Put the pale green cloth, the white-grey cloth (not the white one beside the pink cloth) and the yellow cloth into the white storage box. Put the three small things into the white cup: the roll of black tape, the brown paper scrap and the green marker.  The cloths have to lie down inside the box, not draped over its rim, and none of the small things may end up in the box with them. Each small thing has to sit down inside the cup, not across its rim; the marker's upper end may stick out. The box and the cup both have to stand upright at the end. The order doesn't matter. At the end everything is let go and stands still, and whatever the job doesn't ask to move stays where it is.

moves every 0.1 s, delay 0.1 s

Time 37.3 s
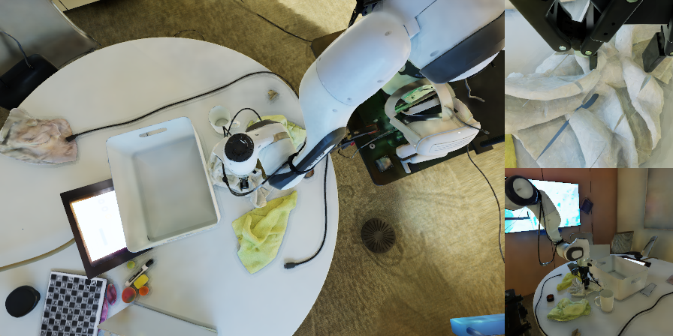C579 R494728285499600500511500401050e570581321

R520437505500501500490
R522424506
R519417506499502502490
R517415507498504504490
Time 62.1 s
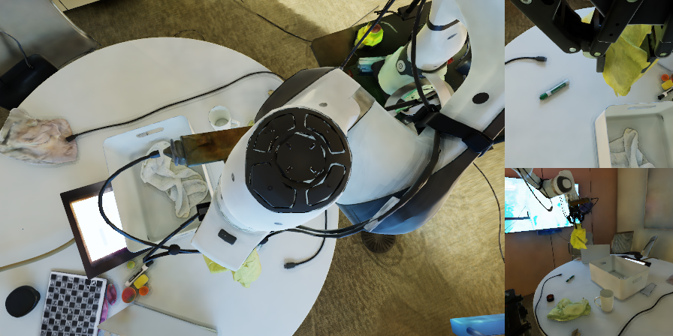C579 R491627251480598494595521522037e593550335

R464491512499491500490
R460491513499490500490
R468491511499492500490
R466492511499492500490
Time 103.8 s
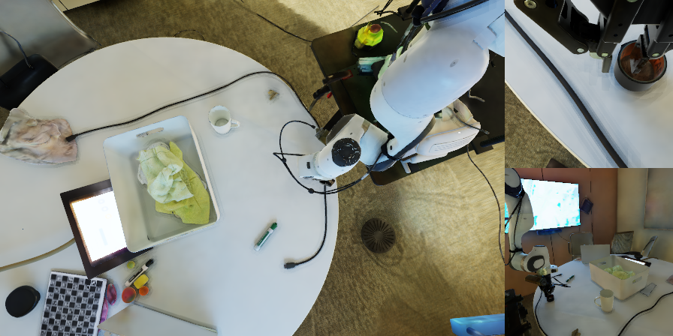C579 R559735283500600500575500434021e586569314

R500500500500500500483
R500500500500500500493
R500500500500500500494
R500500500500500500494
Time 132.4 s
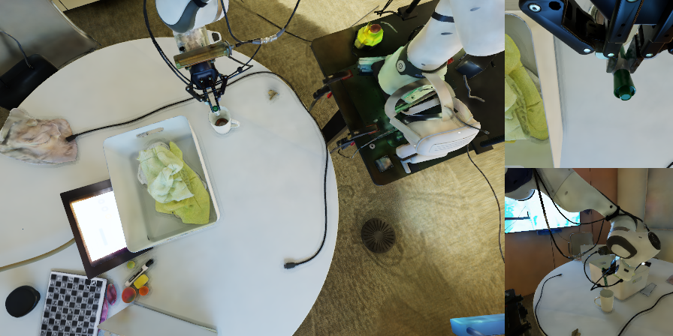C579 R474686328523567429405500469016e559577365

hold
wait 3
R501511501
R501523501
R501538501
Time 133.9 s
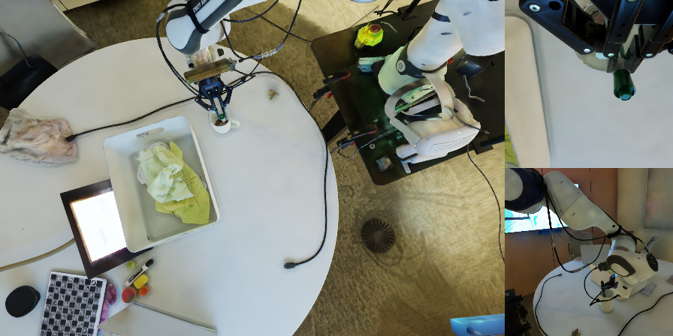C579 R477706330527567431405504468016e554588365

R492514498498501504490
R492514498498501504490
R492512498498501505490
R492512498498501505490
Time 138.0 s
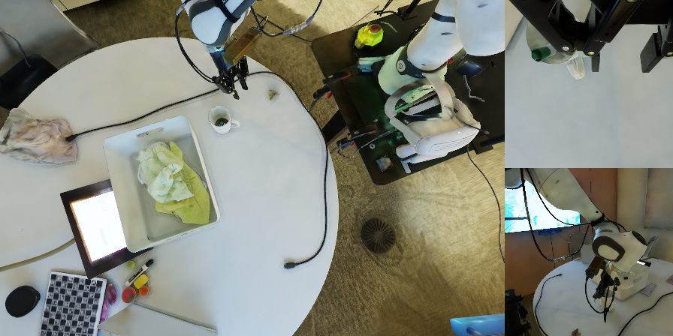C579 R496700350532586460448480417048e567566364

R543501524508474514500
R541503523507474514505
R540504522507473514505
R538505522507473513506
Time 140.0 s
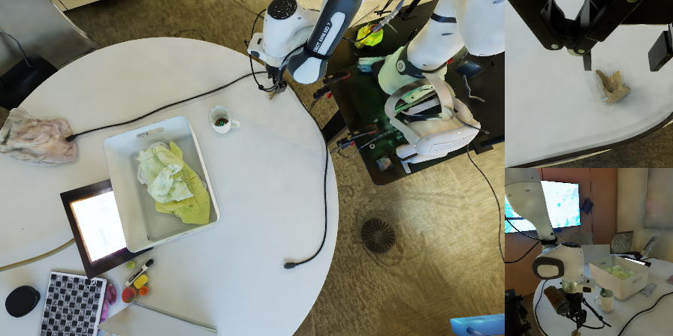C579 R523718367503600499538498408060e577555361

R504506503501493502500
R503505503501495502500
R502503503500496501500
R501502502500496501500
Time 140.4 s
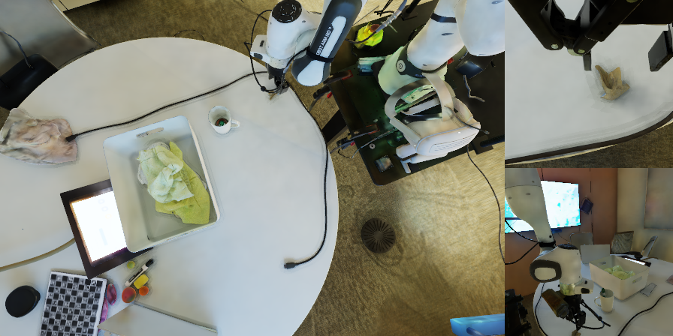C579 R524719367501600500542500409060e576556361

R501501502500497500500
R501501502
R501501502
R501501502
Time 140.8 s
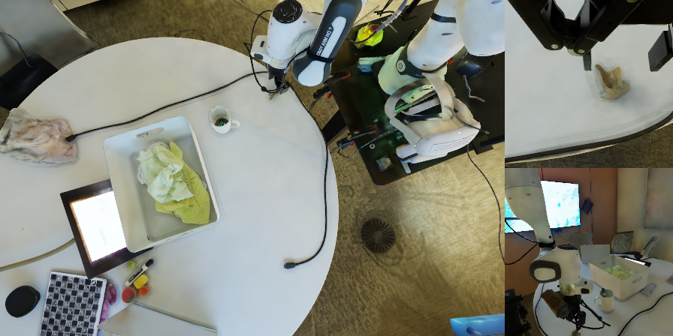C579 R524719367500600500543500410060e576556361

hold
hold
hold
hold
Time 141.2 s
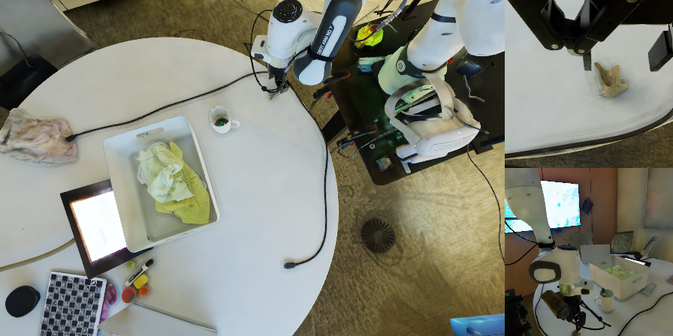C579 R525720368501600500545500411060e576556362

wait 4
R500510500
R500521500
R500521500
R499526500
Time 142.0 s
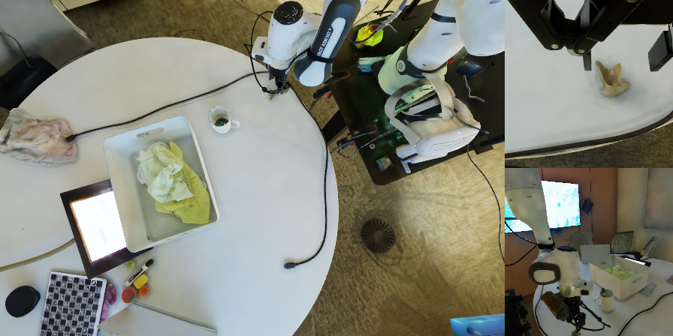C579 R525722368500600500545500411060e574558362

R496526500500501500500
R494525500
R493521500
R493518500
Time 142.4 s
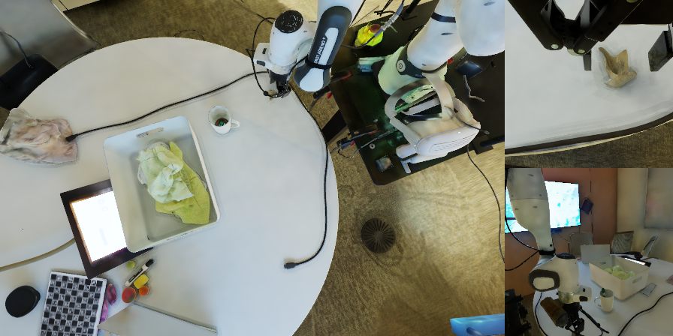C579 R526728367500600501545500411060e570562362

R493515500
R493513500499502500500
R493513500
R494511501
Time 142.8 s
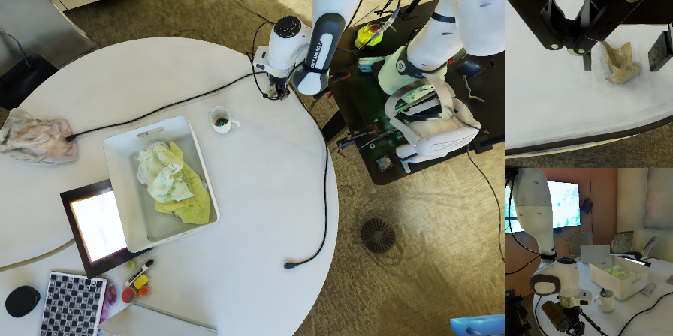C579 R526732367501600500545500411060e567566363

R494511501
R494511500
R494508500
R494506500
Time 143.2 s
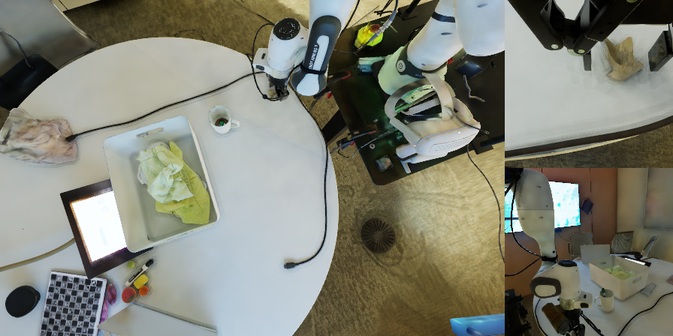C579 R526735368501600500544500410060e565568364

R495504500
R495503500
R495502500500501501460
R496502500500501501460
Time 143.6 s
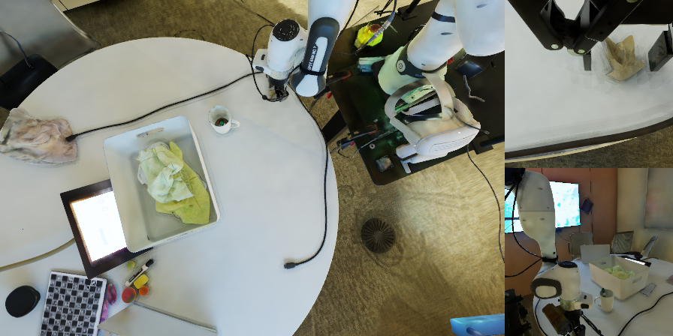C579 R525735367500600500544500410059e564569364

R497502500500501500460
R499501500500501500460
R500500500500500500461
R501500500500500500470
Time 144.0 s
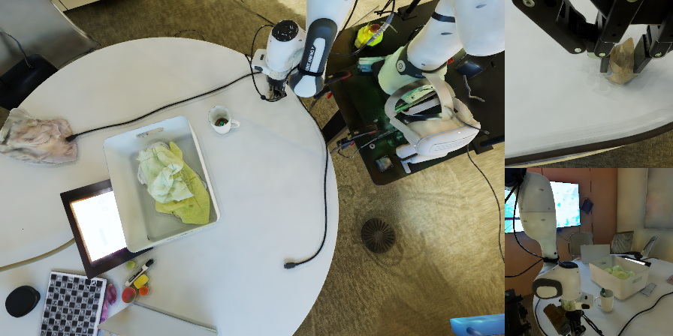C579 R524736367500600500543500410029e564570364

R501500500500500500470
R501500500500500500471
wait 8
R499491499500496500490
R498482499500491500490
R494466497500484500490
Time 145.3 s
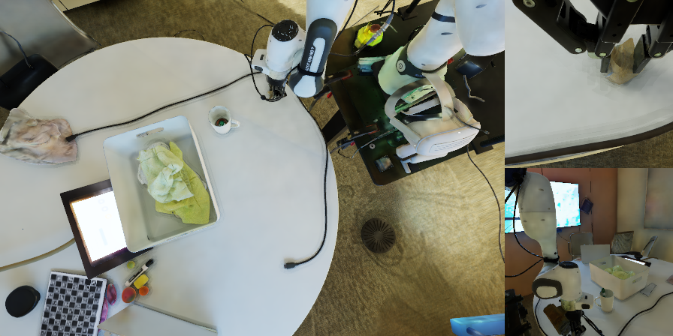C579 R524736368500600500545500411028e564569364

R491451495500478499490
R489441492500474498490
R489435491501473498490
R487436490501472498490
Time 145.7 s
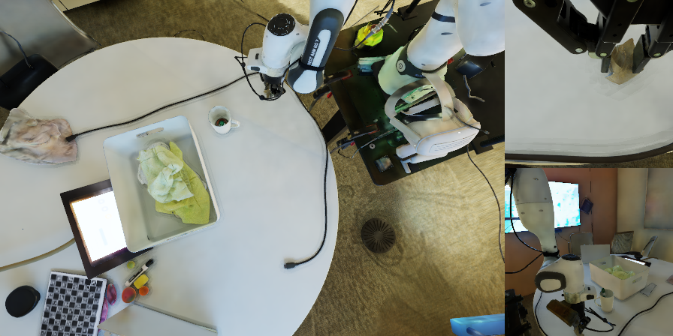C579 R519727365498600499562500422028e569564363

R487439488502472498490
R483445485502472498490
R478449481502471498490
R471455478502471498490
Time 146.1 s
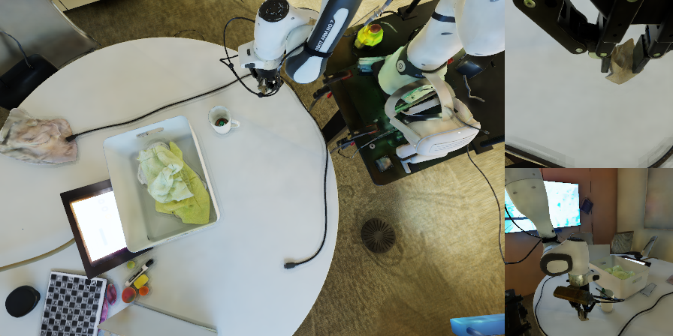C579 R512711361498600499583501444027e578554363

R466459477502471498490
R463466478502473498490
R462471479502475498490
R468478484502480498490
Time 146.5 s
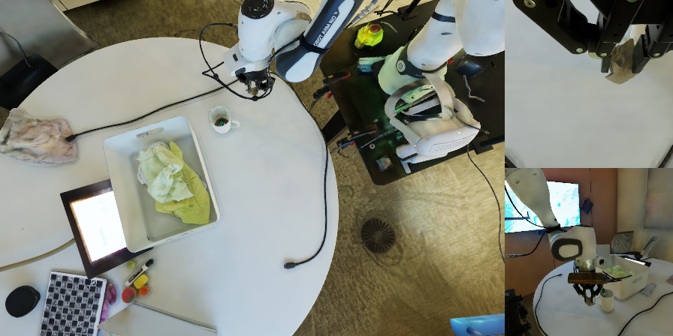C579 R503702353498600498594501466027e581552362

R468484485502479498490
R467490485503476498490
R463495483503474497490
R459497481503473497490
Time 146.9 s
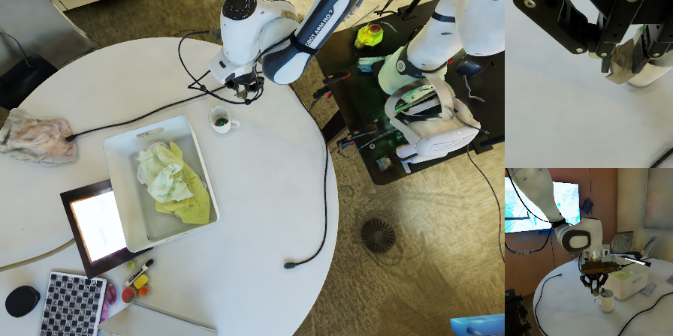C579 R493697347498600498599502488027e580553361

R468499487502481498490
R469501489502483498490
R473502492503485498490
R476501493503486498490
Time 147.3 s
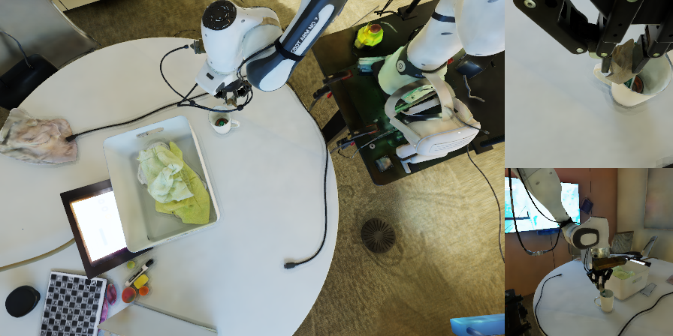C579 R484696341498600498600502509026e575557360

R477500493503488498490
R480500494503489498490
R482499496503491498490
R485499498503492498490
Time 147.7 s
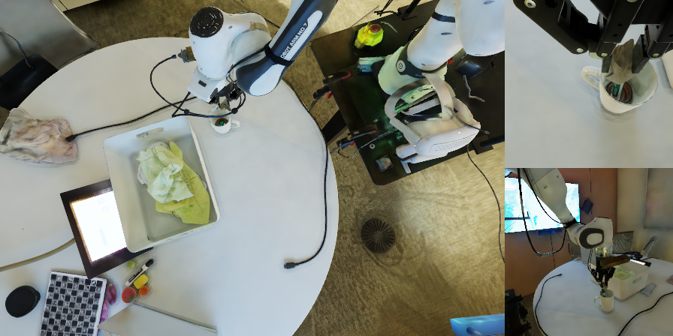C579 R478697338499600498598502521026e571561360

R487499499503493498490
R489499499503494498490
R489499499503494498490
R491498500503495498490
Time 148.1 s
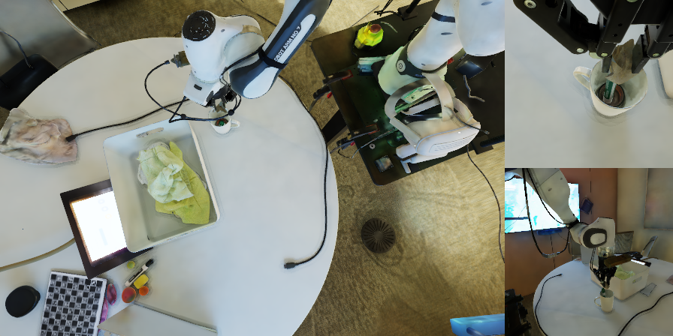C579 R475698336499600497596502527026e569563360

R492498501503496498490
R493498502503496499490
R495498503503497499490
R497497503504498499490
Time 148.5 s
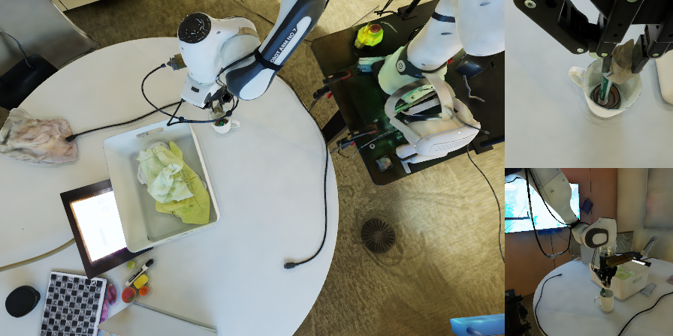C579 R473698335499600497595502530026e568565360

R498497504504499498490
R498497504503499498490
R498497503
R499498501
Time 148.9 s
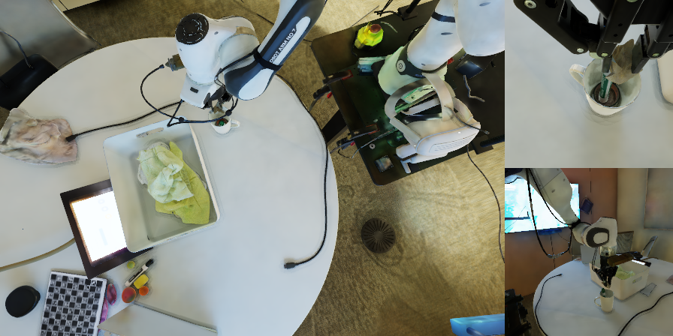C579 R473697336500600499595500532026e568565360

hold
hold
hold
hold
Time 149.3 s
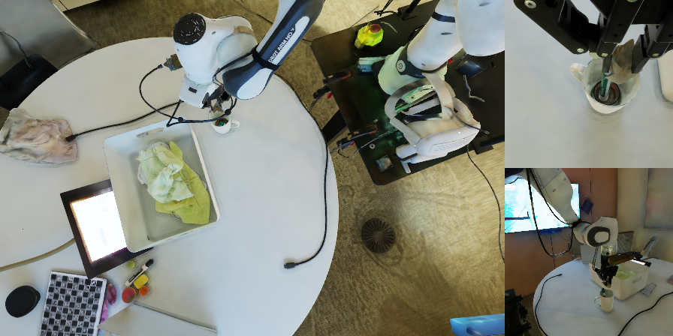C579 R472697336501600500595499533026e567565360

hold
hold
hold
R500513500
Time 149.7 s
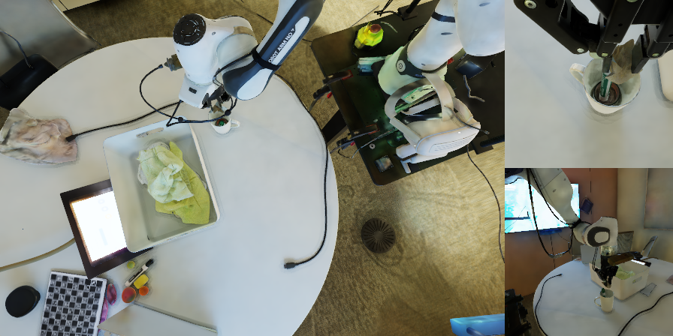C579 R473697336501600500595499532026e567566360

R500527500
R499537500
R497540500
R494537500
R492527501500500503490
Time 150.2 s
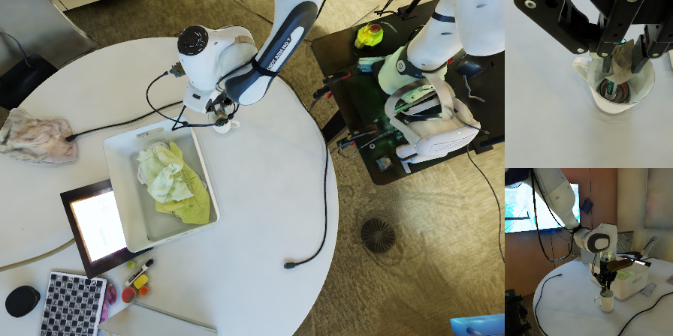C579 R474706335503600500595497532025e564569360

R492521501501500503490
R492515501501500503490
R492513501501500503490
R493512501500500503490
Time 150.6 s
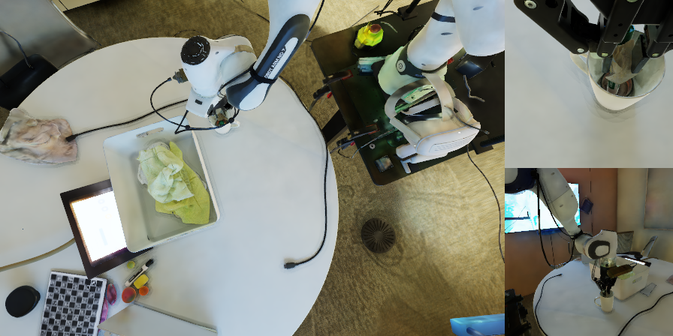C579 R474713335504600500595497532025e561574359

R493512502500500503490
R494509502500500503490
R494509502500500503490
R494510501500500503490
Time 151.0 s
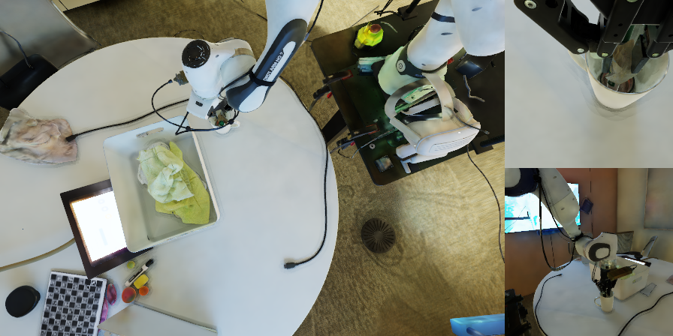C579 R474716336504600500595497531025e560576359

R494508501500500503490
R494507501500500503490
R494505500500500503490
R494503500500499503490
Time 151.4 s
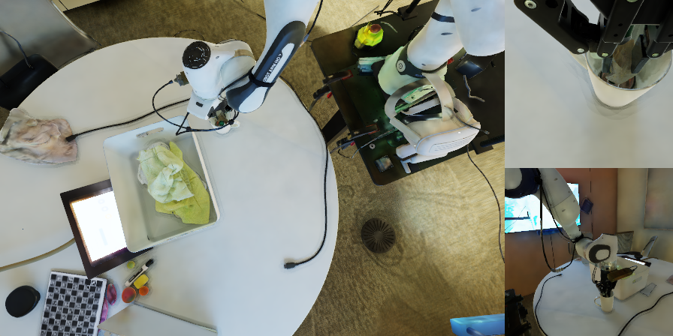C579 R474717336504600500595497531025e559577359

R495503500500499503490
R495502500500499503516
R496502500500500503516
R498502500500500502516
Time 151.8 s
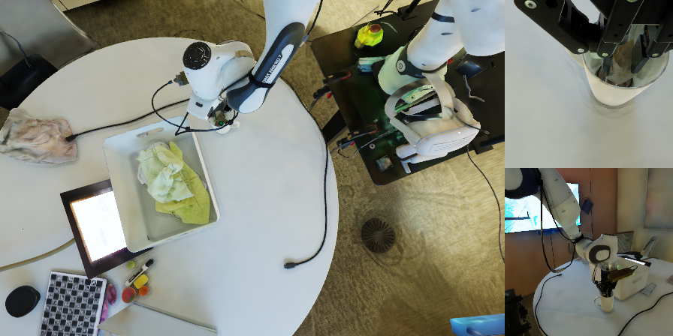C579 R473717336502600500595498531028e559577359

R500501501500500501509
R501500502
R501499502
R502498502
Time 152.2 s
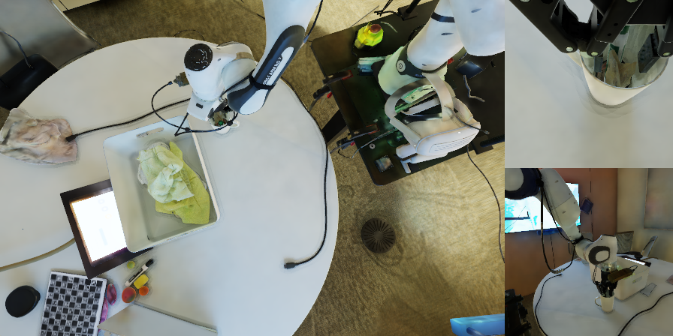C579 R472718335501600500595499532041e559577358

R502498501
R502498500
R502498500
R502498500
R502498500
R502498500
R502498500
R502498501
R502498500
R502498500
R502498500
R502499500
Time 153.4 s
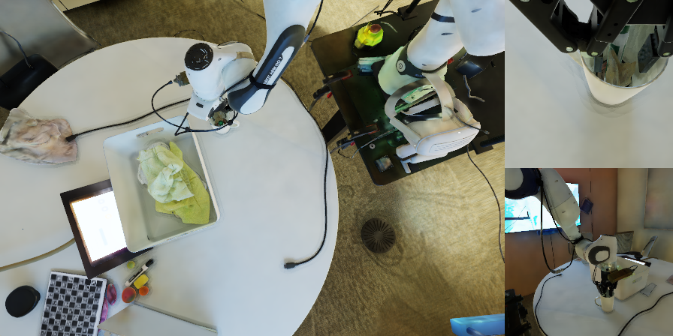C579 R472718336500600500595500532041e559577358

hold
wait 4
R500487500
R500474500
R500451501
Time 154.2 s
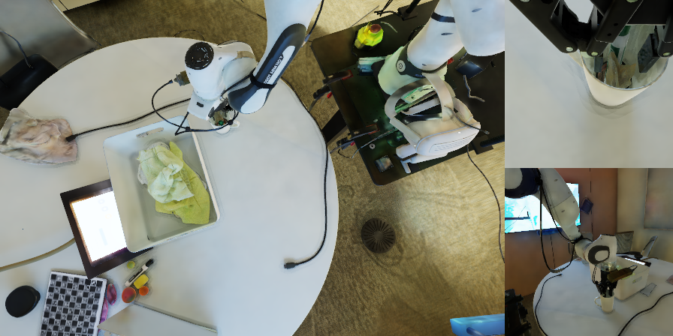C579 R472717336500600500595500531041e560576358

R503433501
R509424503500499499512
R516423505500498498512
R524434509500498498529
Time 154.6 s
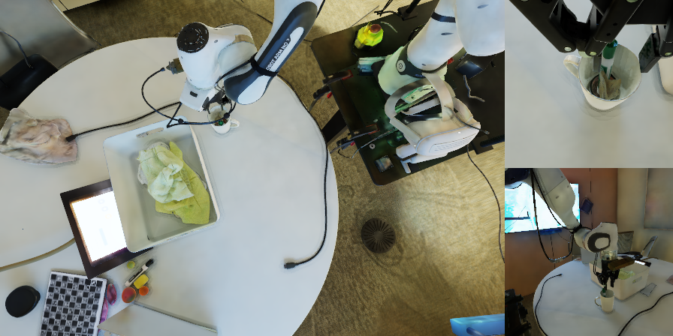C579 R471700336499600500596501530048e566567359

R528445512500497498520
R527459512500497498530
R525468511500497498523
R519477507500497498518
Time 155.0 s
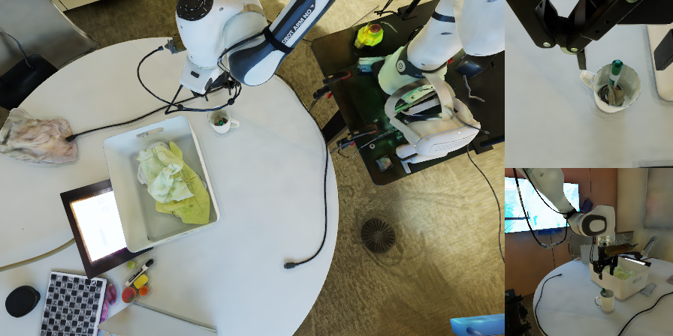C579 R477684340499600501596501529074e576556360

R515483504500497498509
R509490501499497498500
R505494499499497498500
R503496499499497498500
